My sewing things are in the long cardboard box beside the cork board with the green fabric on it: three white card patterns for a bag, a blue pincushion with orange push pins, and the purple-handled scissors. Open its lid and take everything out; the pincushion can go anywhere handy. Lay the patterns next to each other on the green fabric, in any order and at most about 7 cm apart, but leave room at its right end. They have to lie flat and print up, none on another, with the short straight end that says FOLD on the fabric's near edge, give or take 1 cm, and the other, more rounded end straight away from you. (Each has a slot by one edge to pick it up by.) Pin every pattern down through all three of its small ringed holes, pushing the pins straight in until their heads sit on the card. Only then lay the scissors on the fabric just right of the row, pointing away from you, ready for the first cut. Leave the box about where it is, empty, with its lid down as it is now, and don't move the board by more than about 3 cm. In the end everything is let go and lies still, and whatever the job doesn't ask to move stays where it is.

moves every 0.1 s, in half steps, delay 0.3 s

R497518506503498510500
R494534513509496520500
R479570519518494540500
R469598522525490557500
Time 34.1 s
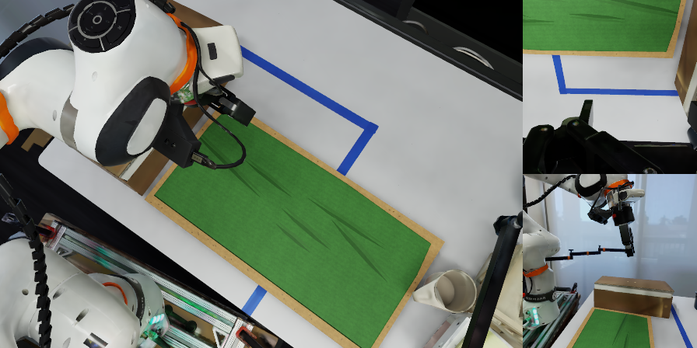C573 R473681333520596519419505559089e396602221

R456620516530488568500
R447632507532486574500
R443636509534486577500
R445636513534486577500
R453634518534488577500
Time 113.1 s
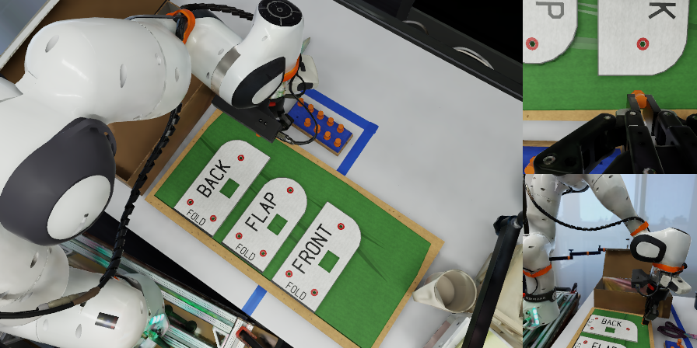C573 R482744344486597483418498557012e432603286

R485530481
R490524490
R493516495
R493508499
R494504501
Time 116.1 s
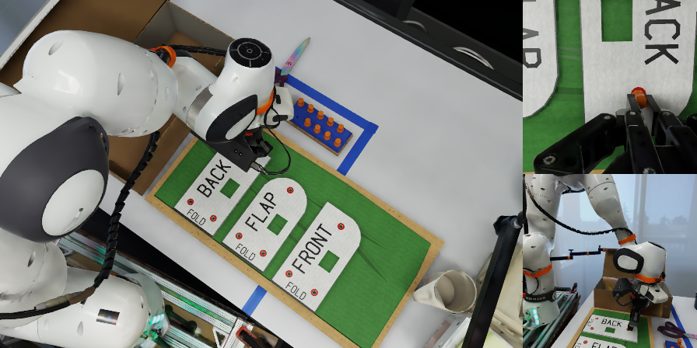C573 R474756336488598483420500560012e430603287

R496510500
R496510500
R496510500
R496510500
R496514500
R496518500
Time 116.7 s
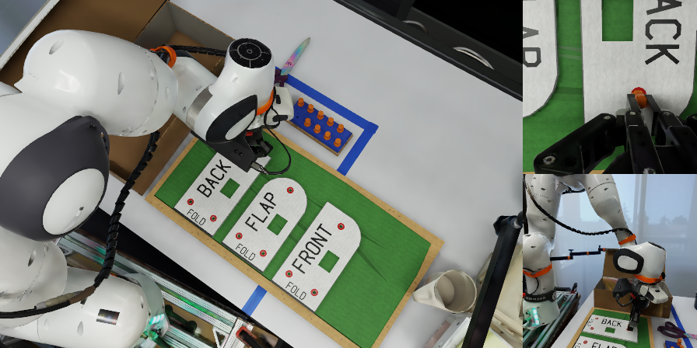C573 R474756336488598484419500559012e430603287

R496518500
R496518500
R496518500
R496518500
R496518500
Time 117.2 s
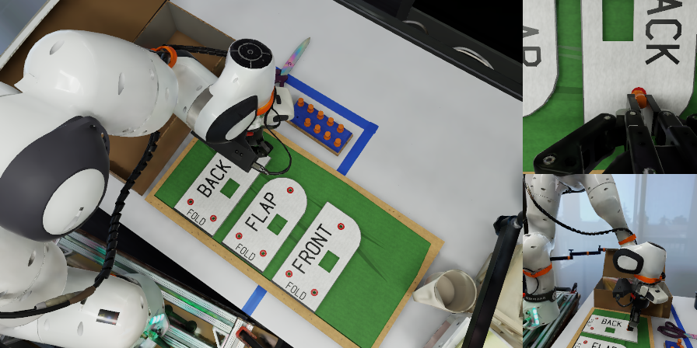C573 R474756336488598484419500559012e431603287

R496518500
R496518500
R496518500
R497508499498498501514
R500500500498498501510
R498482497498498501510
R498460492
R517434502
R534410511
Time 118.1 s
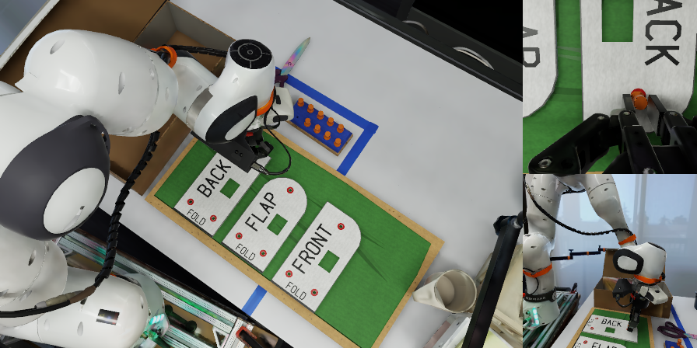C573 R474756335488598483419500559021e431603287

R577412534497500502500
R616424554493502504500
R648450566490500503500
R668474573489498504500
R654504569489498504500
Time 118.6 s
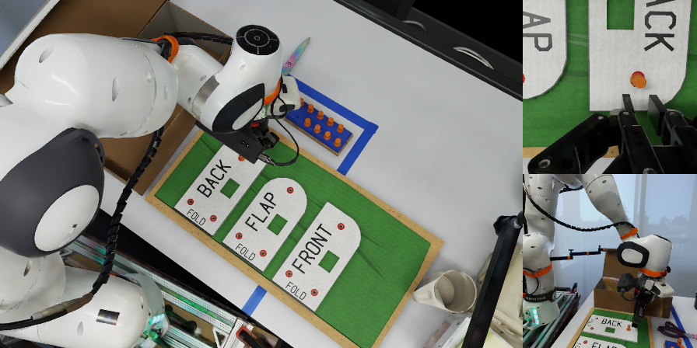C573 R479748339487598484419499558021e431602285

R635524564489498504500
R599536549490498506500
R570540538491498505500
R543530524494498506500
R527520515496498505500
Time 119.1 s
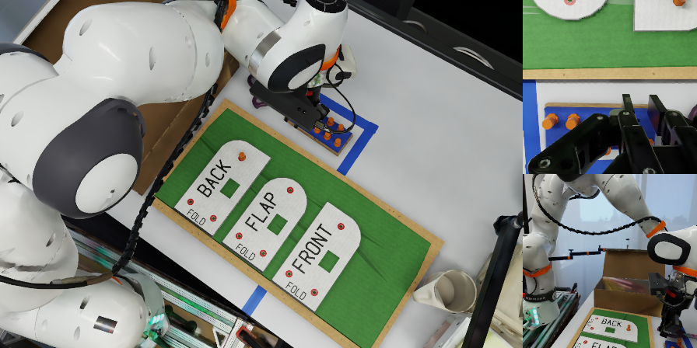C573 R502742350487598483419499559021e438609295

R516504507
R509494504
R505488502
R504486500
R504488500
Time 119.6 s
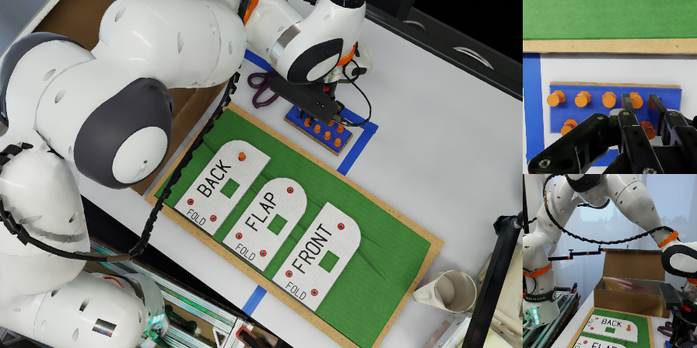C573 R510750354487597479419501558021e443619304

R503494498
hold
hold
hold
hold
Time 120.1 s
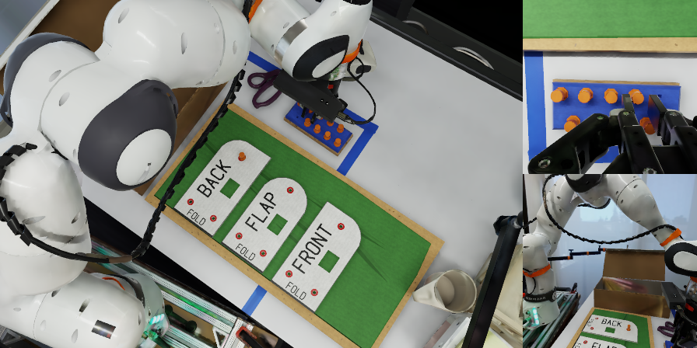C573 R511748355485597479419499558021e444619304

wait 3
R503508501
R504516502
R504520502
R503522505
R504524507
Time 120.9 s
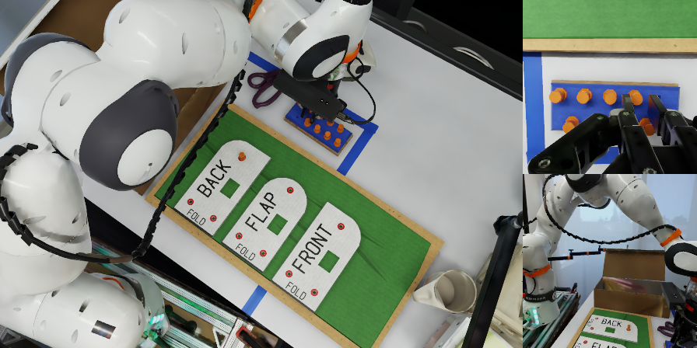C573 R511749355484596479419499558021e444619304

R505524509
R508522509
R508520509
R509514511
R509510511
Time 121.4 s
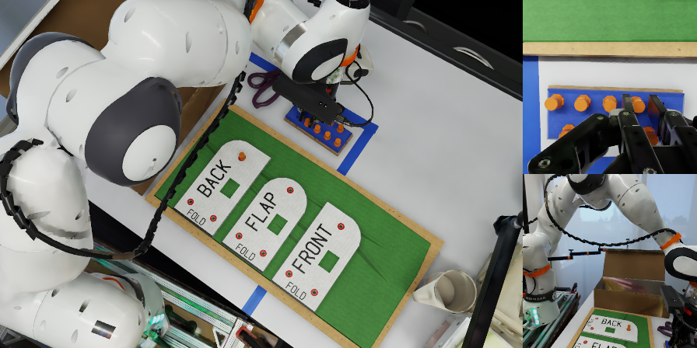C573 R510752354483596477418500558021e444621305

R509506511
R509504511
R509504511
R508504509
R503504505
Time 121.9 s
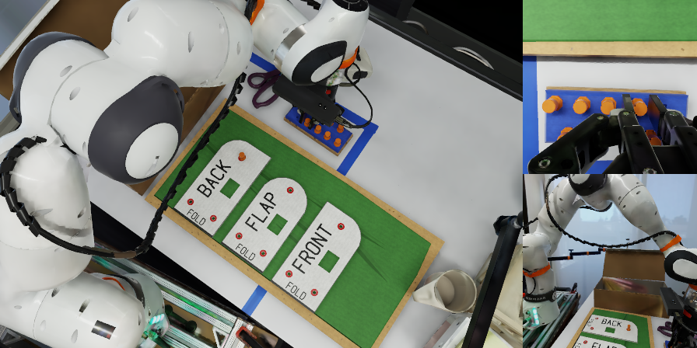C573 R510754354484596477418500558021e445622306

R502502503
hold
hold
hold
R499500498500500500479
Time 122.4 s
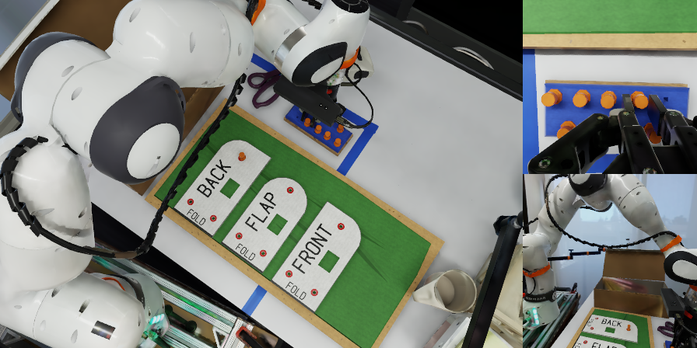C573 R511754355485597479419500558021e445622306

R499500498500500500479
R497486495500500500482
R493470492500500500489
R489446488500500500489
R481424483500500500489
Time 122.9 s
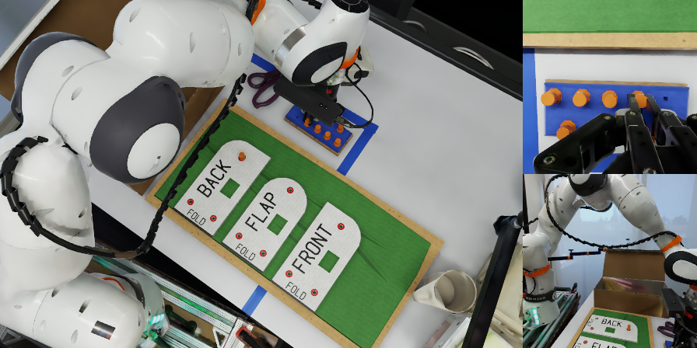C573 R511754355485597479419500558012e445621306

R447416459
R414418434
R374438404
R345458385
R332474374
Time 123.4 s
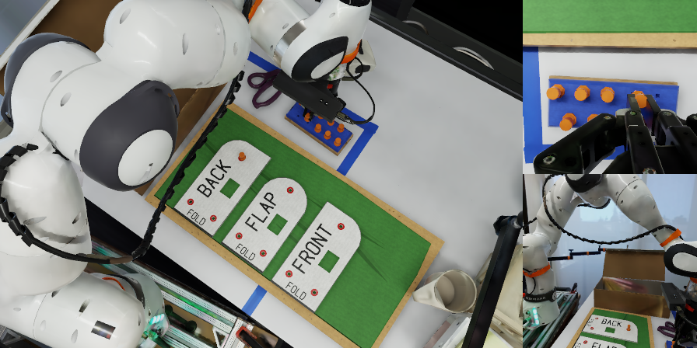C573 R510748355485597481418499558012e443617302

R328482370
R327484368
R328484370
R327482373
R328482375
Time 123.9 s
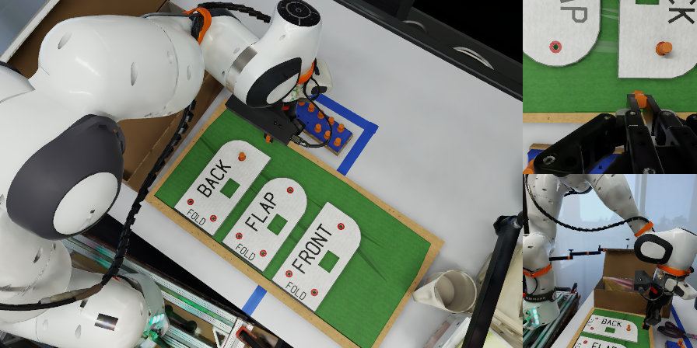C573 R487743339484596478418500557012e433604287

R337486388
R348490398506502499490
R380510423506502499490
R410530443
R443542461
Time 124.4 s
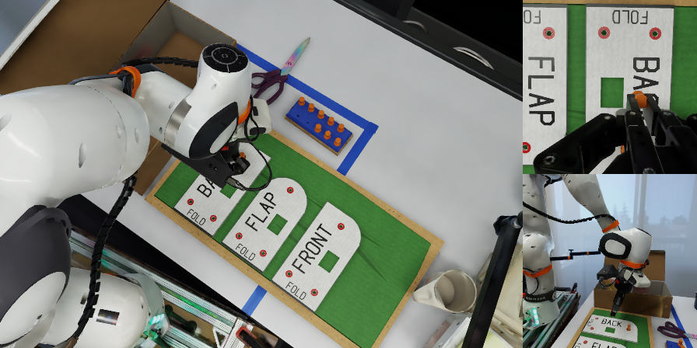C573 R460743319484596476418500557012e427595264

R463548471
R477540479
R481534483
R484522488
R485514490
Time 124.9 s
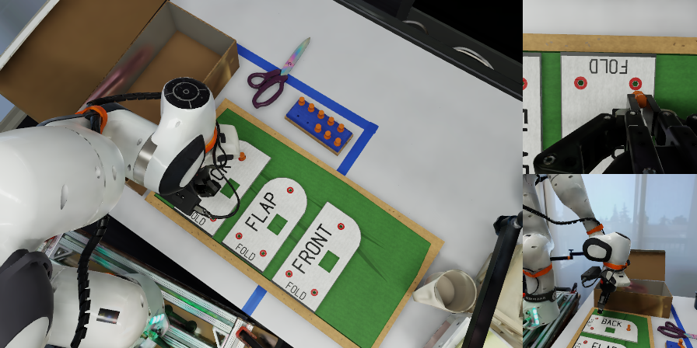C573 R448747312484597480418499557012e424594255

R484506493
R484504493
R485502494
R485502494
R487502494
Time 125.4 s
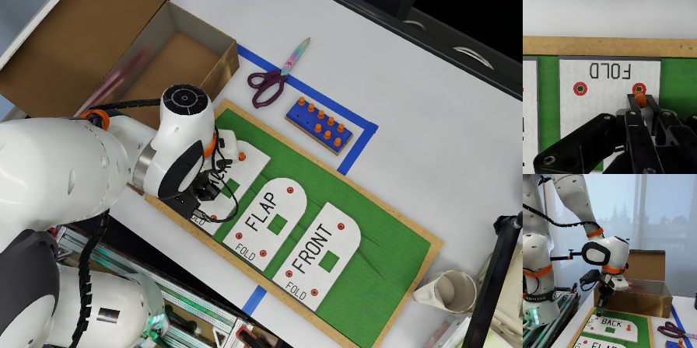C573 R447751310485597479418500557012e425595259

R490502494
R495500496
hold
hold
R498496501
R498496501
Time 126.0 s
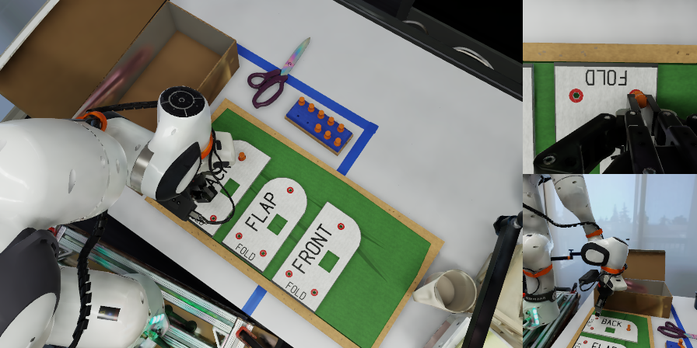C573 R445752309485596479418500558012e425595259

R498496501
hold
hold
hold
hold
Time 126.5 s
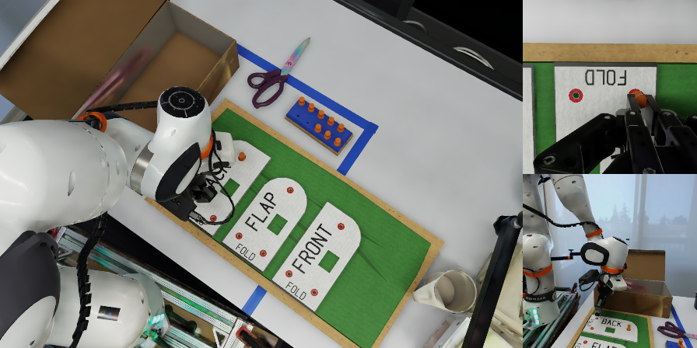C573 R445752310484597479419499558012e425595259

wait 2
R501502502
hold
R502506503
R502510503
R502514503
R502520503
R502526503
R503532501
R504534500
R506534499
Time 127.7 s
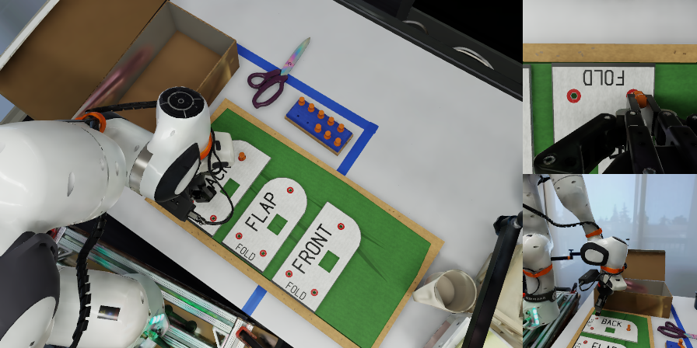C573 R445752310484597480419499559012e425595259

R507528501
R507522501
R507518501
R507514501
R507512501
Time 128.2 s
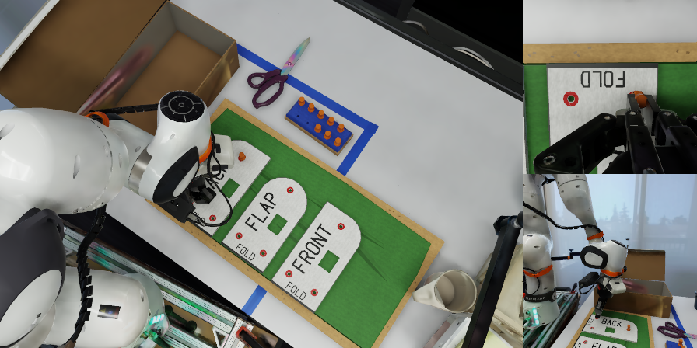C573 R444755310484597480420499560012e425595263

R507512501
R507512501
R507512501
R503506501497498499514
R500498500497498499510
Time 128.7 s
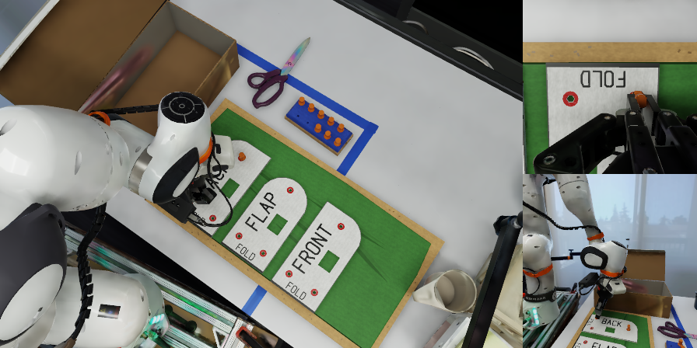C573 R444756310484597480419499559012e425595264

R497482495497498499510
R497464490
R513438502
R531416514
R578422541
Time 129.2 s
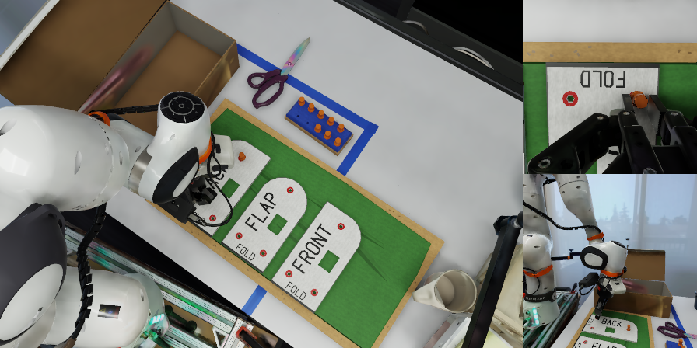C573 R444755310484597480419499559021e425595263

R619434564
R651460575
R669482579
R675500582491496500500
R675512585489496501500
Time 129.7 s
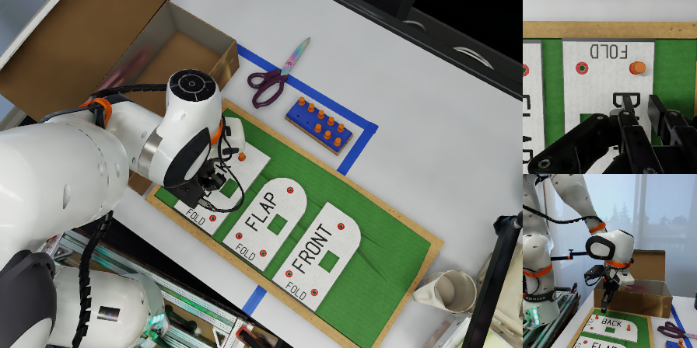C573 R453744317484597482419498559021e425595257

R675518589489496501500
R675520589489496501500
R673520590489494501500
R671520591490494503500
R653526583490496503500
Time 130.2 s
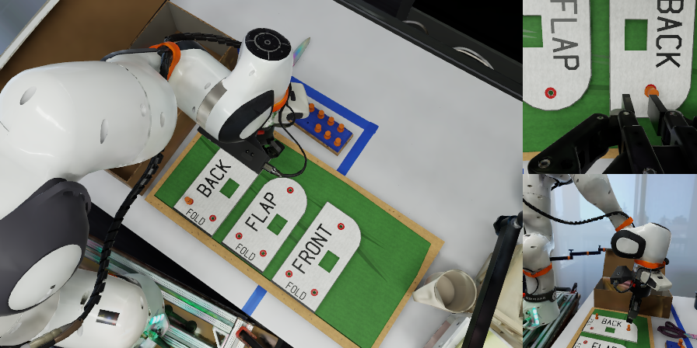C573 R482740332485598484420498560021e431599275

R634534578491496505500
R598546559491496505500
R570554546494496506500
R542550529494496506500
R524542518497496506500
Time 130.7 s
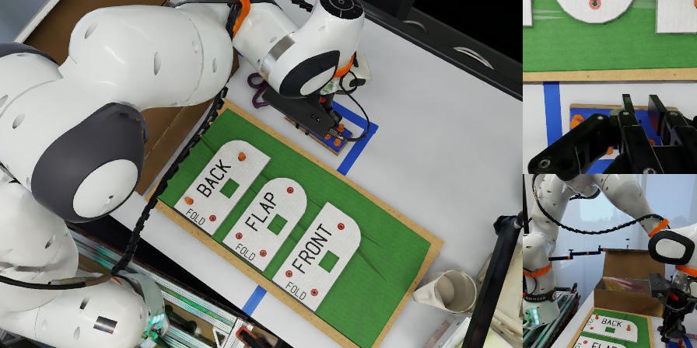C573 R510741346487597481420500559021e439610295

R511528512497498506500
R504518507499498507500
R501512506499498507500
R500510504499498507500
R499510503498498505500
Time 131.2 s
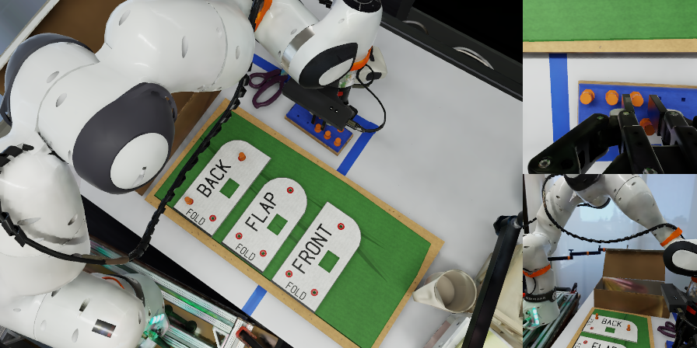C573 R517747350487597479419502559021e444618303

R499510503498498505500
R501510502
R501510502
R503506501
hold
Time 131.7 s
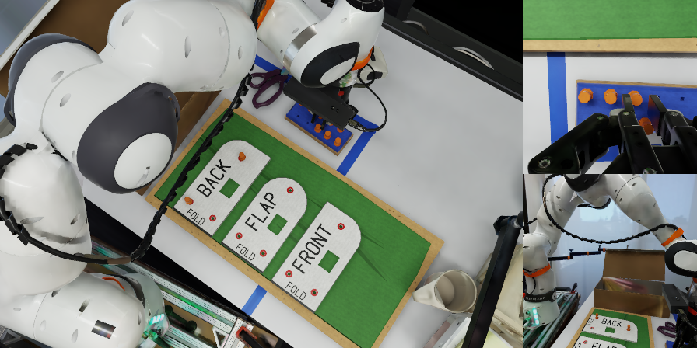C573 R517748351486597479419500558021e445619303

hold
hold
hold
hold
hold
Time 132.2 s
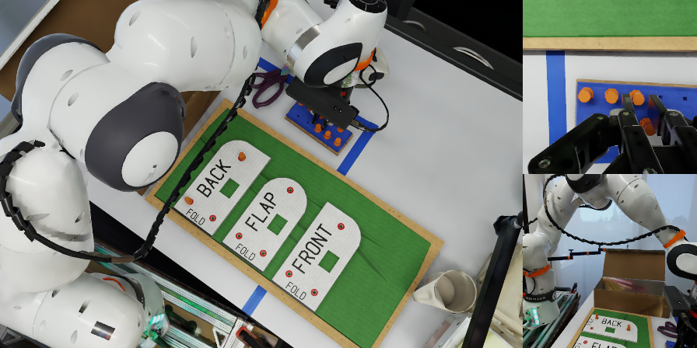C573 R517749351485597479419500558021e446620304

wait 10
R498506501500504500500
R502514503500508500500
R502520503500506500500
R503524501
R504530500
R504534500
R505532502
R505532502
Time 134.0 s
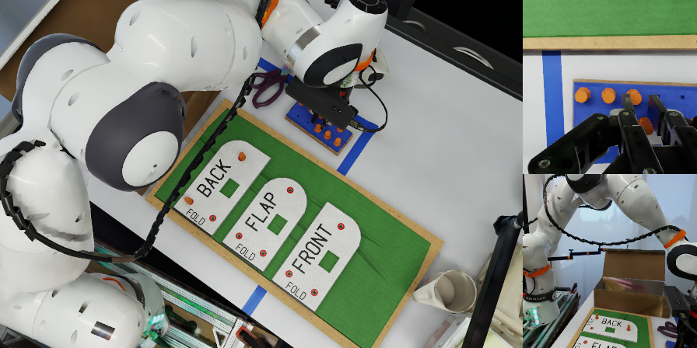C573 R517749351484597480419499559021e446621304

R509526504
R510522506
R510518506
R511518507
R511518507
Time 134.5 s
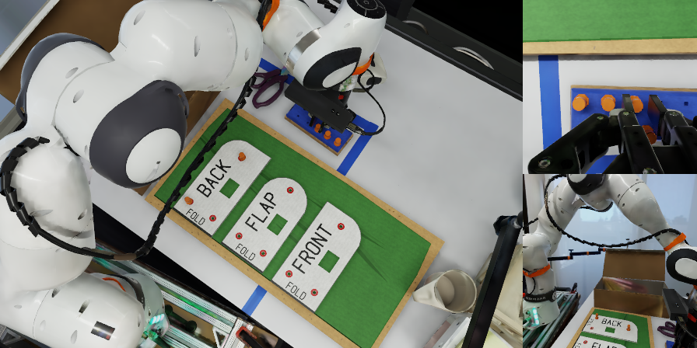C573 R516752350483596478420499560021e446622305

R510516506
R506512503
R505506502
hold
R502498503
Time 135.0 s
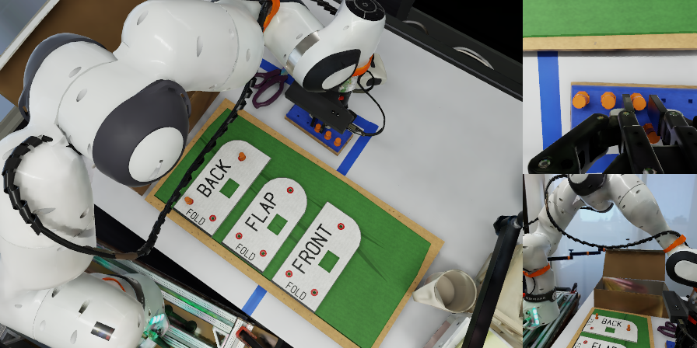C573 R517754351484596479420499560021e447622306

R502496503
R501496502
hold
hold
hold
hold
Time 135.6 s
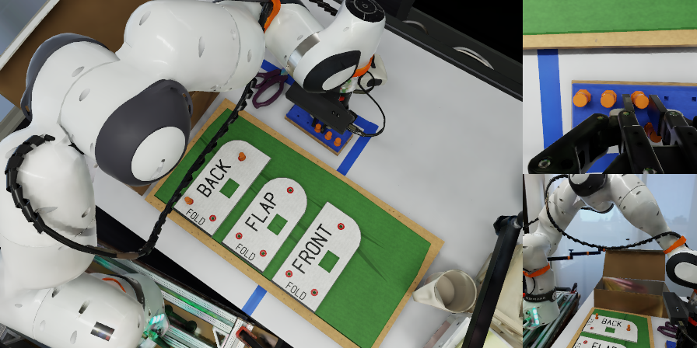C573 R517754351484597480420500560021e447623306

R497500499498500501479
R497500499498500501479
R495484496498500501482
R492466493498500501489
R483440487498500501489
R477414479498500501489
